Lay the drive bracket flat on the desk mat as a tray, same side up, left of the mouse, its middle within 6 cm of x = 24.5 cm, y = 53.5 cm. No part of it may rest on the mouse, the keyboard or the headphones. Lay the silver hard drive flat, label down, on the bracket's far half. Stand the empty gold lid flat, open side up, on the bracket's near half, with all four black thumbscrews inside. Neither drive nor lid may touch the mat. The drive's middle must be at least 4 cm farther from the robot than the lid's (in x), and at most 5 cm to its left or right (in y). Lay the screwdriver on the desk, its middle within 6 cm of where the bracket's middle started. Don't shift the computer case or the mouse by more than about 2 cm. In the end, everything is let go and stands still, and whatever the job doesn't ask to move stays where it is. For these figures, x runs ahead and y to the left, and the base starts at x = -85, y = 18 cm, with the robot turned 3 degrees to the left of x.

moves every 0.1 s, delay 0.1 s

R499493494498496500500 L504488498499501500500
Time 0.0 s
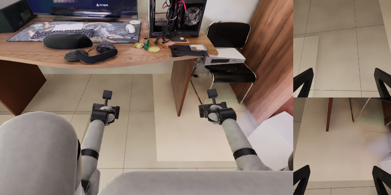C545 R590656384516566573598478499089e579602267 L446658383487568572598519500089e457603266

R496484490496493501500 L509476497497503499500
R495473483493488501500 L514458496496505498500
R493469478490485501500 L519449494495506497500
R494466476490484500500 L521443495495507497500
R494467475490484500500 L521444494495507498500
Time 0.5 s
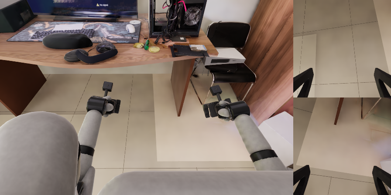C545 R589645376503575566596480518089e589599262 L451641380492574567598517493089e454601266

R494467474489484501500 L520444494495507498500
R495467474489484501500 L521444494494507497500
R498465476490484500500 L521442495494507497500
R497462477491484500500 L521441496495507498500
R496464476490484500500 L520440496496507498500
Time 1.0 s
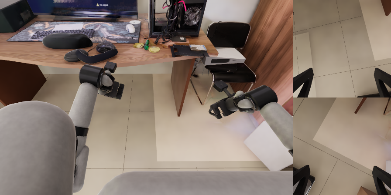C545 R586629361483587546586490551089e608583259 L464611376505581558597509478089e447592276

R496465475490484499500 L513442495497510498500
R498475485494490499500 L504460497498505500500
R497484497499496500500 L499481499497498502500
R495481489497492500500 L506476495496503499500
R495484488496493500500 L510478493495501499500
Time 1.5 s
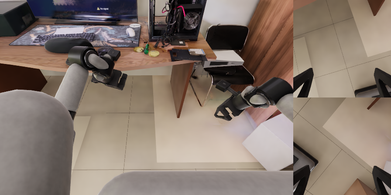C545 R582627356478591535576494564089e612572260 L462603375510583554595507471089e437584282

R497475484495489499500e511445499 L508460497498506499500
R496480490497492500500e507454500 L506471497497503500500
R501485496499497499500 L503481498497498502500
R497484495500495499500 L504482497497500501500
R496487494499495500500 L510486493495500500500
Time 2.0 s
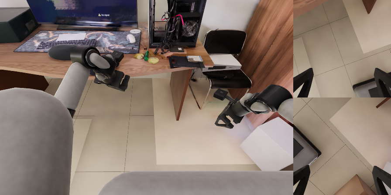C545 R583636350476593527568497573089e617569259 L467607374513585551594506466089e437584283

R498484491498493499500 L508474495497503499500
R498486493498496499500 L505480496497500500500
R498481491498493498500 L509475494496501500500
R497485493499494499500 L506480496497501501500
R498481490499492498500 L512480485495506501500
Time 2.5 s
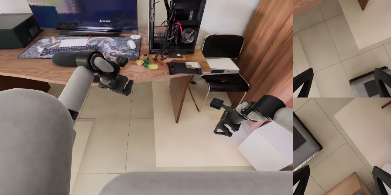C546 R583642344476595521560497580089e618566257 L471609370516587546593503463089e438583280

R499478486498489497500 L514478477495509502500
R498476484498488497500 L513477475495511502500
R498475484498487497500 L513484472496512503500
R497475482498486496500 L515492468496514503500
R498481484498488496500 L513498471496512503500
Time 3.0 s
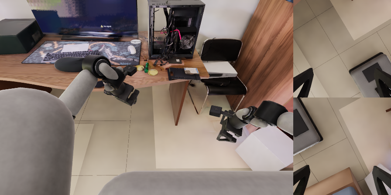C545 R583648339478597515544496590089e619564257 L478617360520591536585503447089e432584280

R498483483498488497500e507462503 L511501471496512503500
R498482481498487497500e506457504 L512501469498514503500
R500481486499488496500 L512501472498512502500
R501479490500488496500 L510501474498511503500
R499479484499487496500 L513501470497514503500e486470500
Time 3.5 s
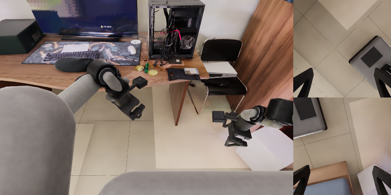C545 R585635330483598507523498597089e623540257 L487614346523594524568503427089e425570281

R499481486499488496500 L512500472497513502500e486466501
R499483486499490496500 L506497480499510503500
R499485487499490497500 L508498482500509502500
R498486489499491498500 L511500479499509501500e495477502
R500488492500493498500 L508500483499508501500e495474503
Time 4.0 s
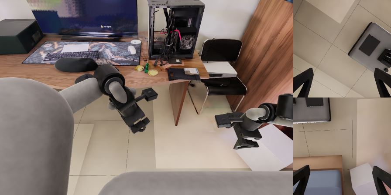C545 R585628323489599501505499600089e622526258 L493616331523596515551501414089e421560281

R498491493500495499500 L503496492500505501500
R497492496500496499500e499494495 L503497495500504500500
R498493498500496499500e500497494 L505498493500504500500e500483503
R494491501501496500500 L506499492499503500500e500479504
R497491502502496500500 L503497496500502501500
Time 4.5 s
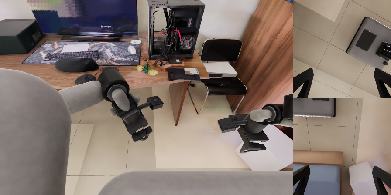C545 R586626319491600499499501600089e621520257 L495616326523597511544500410089e420553282

R497493498500497500500 L501498499501502501500
R497494496500497500500 L504500494500503500500
R496495497500497500500 L504500494e501481503
R497497498 L503498496e501481503
R497497500 L498496504
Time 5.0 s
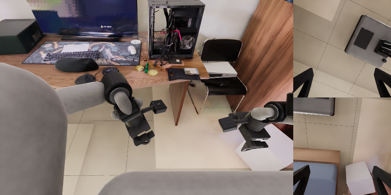C545 R585623319492600499494500600089e620518256 L497617323522597509540499408089e420548284

R497497500 L498497505
R496498500e501503497 L499499503
R496498500e501504497 L499499503
R496497503 L499499503
R501497503 L500498503
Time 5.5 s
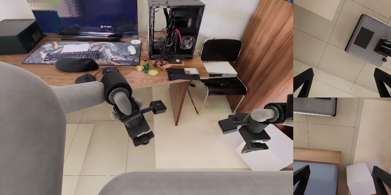C545 R584623318492600499493500600089e620518256 L496617323522597509541500409089e420546284

L501498502
hold
hold
hold
hold
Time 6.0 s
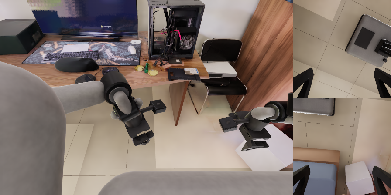C545 R585623319492600499493500600089e620518256 L496617324522597510541500409089e420546284

B505501500
B510501499
B515502499
B518502499
B519503499
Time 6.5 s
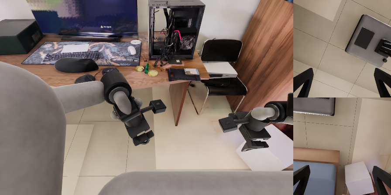C545 R585623320492600499493500600089e620518257 L496617325522597510541500409089e420546285

B519503499
B519503499
B519503499
B519503499
B519503499
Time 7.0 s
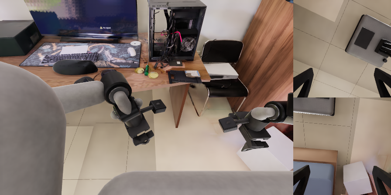C545 R585627317492600499492500600089e621522255 L496621321522597510542500409089e421550281

B519503499
B520503499
B520503499
B520503499
B519503499
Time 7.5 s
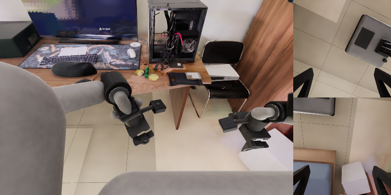C545 R583627323492600499492500600089e619523261 L494621327522597510542500409089e419551286

B519503499
B519503499
B519503499
B520503499
B519502499
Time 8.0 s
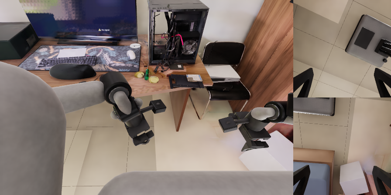C545 R585621319492600499492500600089e622517256 L496615323522597510542500409089e421545282

B520502499
B519503499
B519503499
B519503499
B519503499
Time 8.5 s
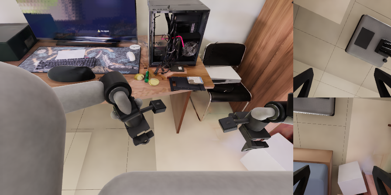C545 R583626317492600499491500600089e620521255 L494620321522597510543500410089e420549279

B520503499
B520503499
B520503499
B519503499
B519503500
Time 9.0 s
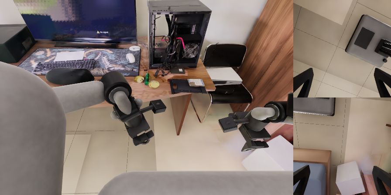C546 R587624316492600499491500600089e624519254 L498618319522597510543500410089e424547278

B519503499
B519503499
B519503499
B519503499
B519503499
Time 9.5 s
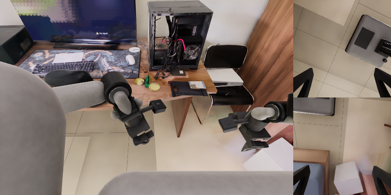C545 R589625321492600499490500599089e627520259 L500619323521597511544500410089e426548280

B520503499
B520503499
B520503499
B519503499
B519503499
